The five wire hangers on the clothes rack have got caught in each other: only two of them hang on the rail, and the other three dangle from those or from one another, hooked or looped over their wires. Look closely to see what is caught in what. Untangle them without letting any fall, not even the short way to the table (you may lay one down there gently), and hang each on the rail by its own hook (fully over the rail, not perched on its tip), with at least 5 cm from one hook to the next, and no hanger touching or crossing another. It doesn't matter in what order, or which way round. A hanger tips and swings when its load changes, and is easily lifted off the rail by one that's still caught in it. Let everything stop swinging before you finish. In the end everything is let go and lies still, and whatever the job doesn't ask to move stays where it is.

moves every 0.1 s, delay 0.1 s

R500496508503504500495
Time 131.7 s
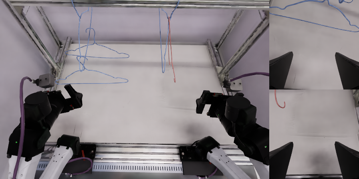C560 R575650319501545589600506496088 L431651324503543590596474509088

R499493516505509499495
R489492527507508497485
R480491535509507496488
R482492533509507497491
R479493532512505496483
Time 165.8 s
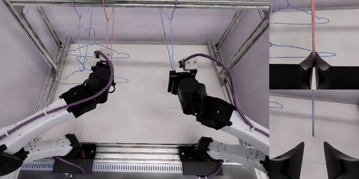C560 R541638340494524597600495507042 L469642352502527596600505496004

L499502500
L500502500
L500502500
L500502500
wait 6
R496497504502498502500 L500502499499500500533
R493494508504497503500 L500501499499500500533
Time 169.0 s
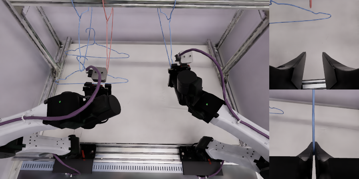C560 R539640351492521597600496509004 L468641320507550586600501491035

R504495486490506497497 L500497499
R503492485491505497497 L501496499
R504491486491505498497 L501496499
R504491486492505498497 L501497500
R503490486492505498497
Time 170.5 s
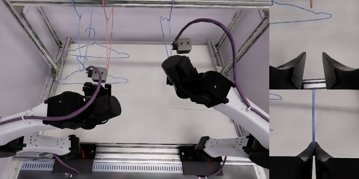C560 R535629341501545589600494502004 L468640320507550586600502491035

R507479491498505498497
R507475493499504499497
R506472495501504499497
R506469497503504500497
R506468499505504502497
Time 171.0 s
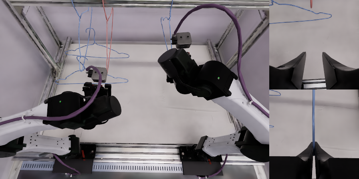C560 R534624339503550586600491502004 L468640320507550586600502491035

R506470497507505502497
R508474494507506502497
R509482489507506501497
R509488486508506501497
R509494482508505500497
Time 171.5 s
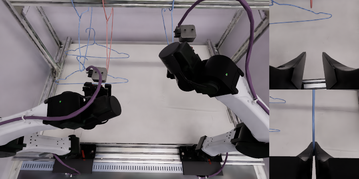C560 R533616339502546589600496500004 L468640320507550586600503491035

R511497479508505499497
R514496483507505499497
R516494485507505500497
R517494487507505499497
R516495486507504499497
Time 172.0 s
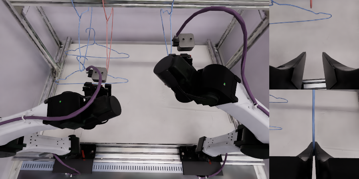C560 R531617333502543590600496500004 L468640320507550586600502491035

R515494488506504499497
R515494490506505499497
R516494491506505498497
R515495490506504498497
R514495491506503497497
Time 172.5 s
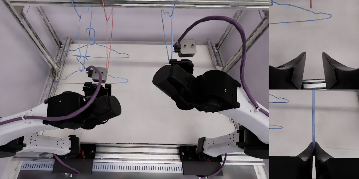C560 R531618329501540591600497500004 L468640320507550586600502491035

R513495492505502497497
R514493495505503498497
R515492497505503498497
R515492498505503498497
R515492498505503498497
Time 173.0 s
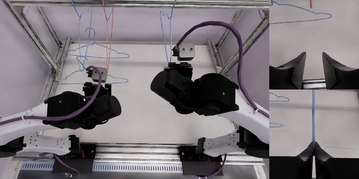C560 R531619328501540592600497501004 L468640320507550586600502491035

R515492498505503498497
R514492498505503498497
R513492498504503498497
R510494499503502498497
R506497500502502498497
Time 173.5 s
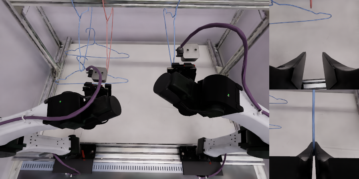C560 R533618327503537593600496499004 L468640320507550586600502491035

R502498501
hold
hold
R498500500
R498500500
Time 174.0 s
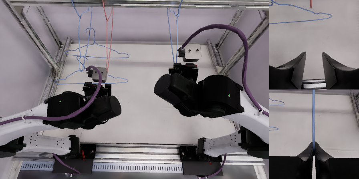C560 R535617327505536593600494497004 L468640320507550586600502491035

R498500500
R498500500
R498500500
R498500500
R498500500
R499502500
R501504500500499501497
R509511498499498501497
R517518496498497500497
R531517494495496498497
R539513493493496497497
R530509496494497497497
R530508497493497496497
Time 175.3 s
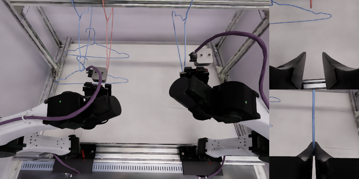C560 R545620325503537593600495499004 L468640320507550586600502491035

R529507497491495495497
R534504500490495496497
R537500500491494498497
R532497501493493500497
R524495503495492501497
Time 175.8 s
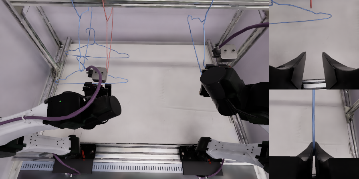C560 R562619325508544590600492495004 L468640320507550586600502491035

R514495506497491501497
R509494509498490502497
R504493510499490503497
R502492511500490503497
R500490510502489503497
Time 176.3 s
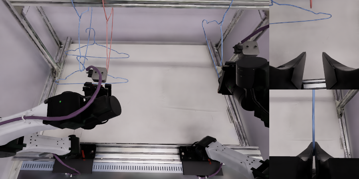C560 R575619325512550586599492491004 L468640320507550586600502491035

R500489510503489504497
R501488509504489503497
R500487509505489503497
R499486509506488503497
R499485509506488503497
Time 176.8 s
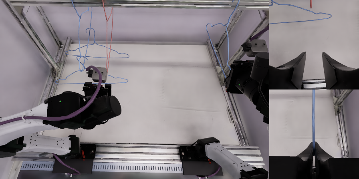C560 R582620325511554584599493491004 L468640320507550586600502491035

R500485509506488502497
R500484509507488502497
R500487510506487501497
R502489510505487501497
R503489510505487500497
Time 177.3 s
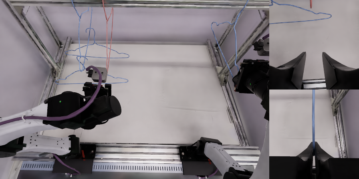C560 R587618325511553584599495491004 L468640320507550586600502491035

R504490510505487500497
R505490510505487500497
R508489511505487500497
R514488514504490500497
R519488516504492500497
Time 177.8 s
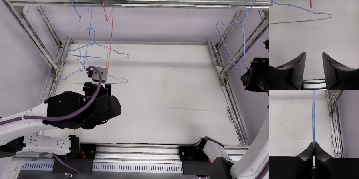C560 R595617326510553584599495491004 L468640320507550586600502491035

R515488519502494501497
R511489520501496501497
R502487524501495500497
R497486526502494499497
R494490523504493499497
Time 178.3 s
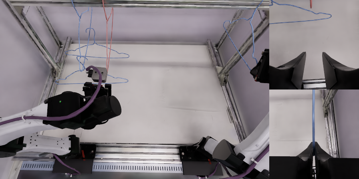C560 R604615332511557581599495490004 L468640320507550586600502491035

R495496519506494499497
R497504515506495500497
R497509515508495500497
R498511517510495500497
R498510520513495499497
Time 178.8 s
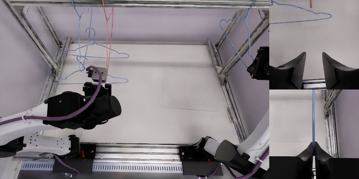C560 R603618335510558581600494492004 L468640320507550586600502491035

R498507524516495498497
R498504528520495498497
R496506528520494498497
R496507528519494499497
R495508527518494499497
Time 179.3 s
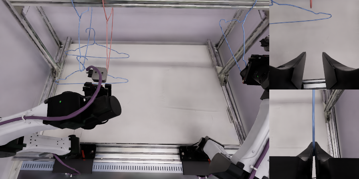C560 R604628339511551585599494490004 L468640320507550586600502491035

R494510525517493500497
R493505521514493500497
R493504519513493500497
R492502518512493500497
R491505516512493500497
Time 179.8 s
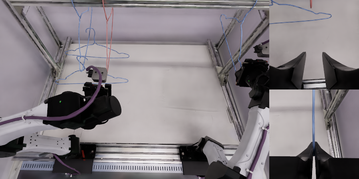C560 R604635343512542590599494490004 L468640320507550586600502491035

R491504514511493500497
R491501512509493500497
R491501509507493501497
R490502508506493501497
R490504508506493501497
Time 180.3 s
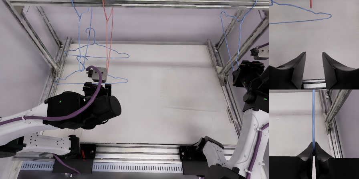C560 R604638346512536592599494489004 L468640320507550586600502491035

R490506507506493501497
R489506506505493501497
R489505505504493502497
R489503503503493502497
R489503502502493502497
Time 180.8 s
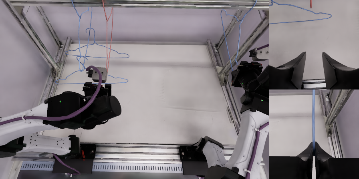C560 R604639347512533594599494490004 L468640320507550586600502491035

R489503502502493501497
R489503502502493502497
R490502502502494501497
R491502501501495501497
R494502501500496501497
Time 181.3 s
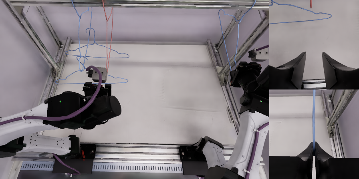C560 R603639348509532594600496492004 L468640320507550586600502491035

R496501501
R498501501
hold
hold
R502501500
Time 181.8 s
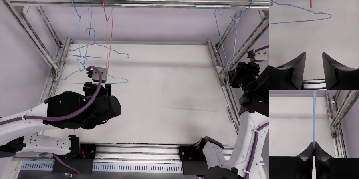C560 R601639348505531595600497496004 L468640320507550586600502491035

R502501500
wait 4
R501500500500501499533
R501500500500501499533
R501500500500501500529
R501498500
R501498500
R501497500
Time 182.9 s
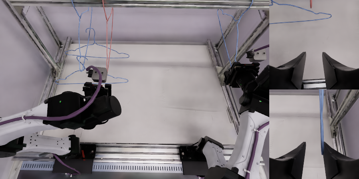C560 R601640348505532594600496496036 L468640320507550586600502491035

R501497500
R499499488
R498501476501499500500
R490510467501495500500
R482520463500490501500
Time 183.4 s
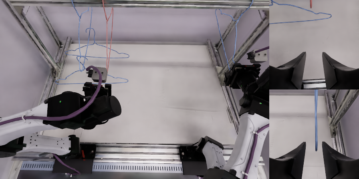C560 R601639345507531595600496495036 L468640320507550586600502491035

R474529467499485502500
R463531480498481503505
R455528490498478503505
R450524498498477503500
R449521504498476502500
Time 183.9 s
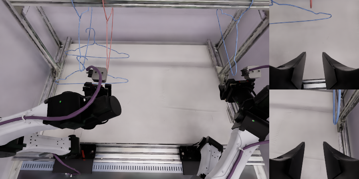C560 R593646335494530595600495508040 L468640320507550586600502491035

R451518507499478502500
R459515508499482501500
R462512510500483501500
R464510513501485501500
R464511515501485501500
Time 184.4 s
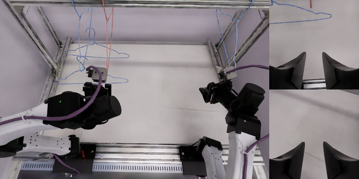C560 R574653337466532588593497537040 L468640320507550586600502491035

R462514516500485502500
R462513517500485502500
R463510517501486502500
R461509517501485501500
R460509517502484501500
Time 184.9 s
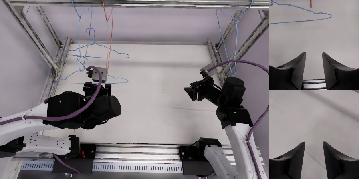C560 R558659341446534577582500557040 L468640320507550586600502491035

R461508516502484501500
R460508516502484502500
R458508515503483502500
R457504513504482503500
R455502513504480503500
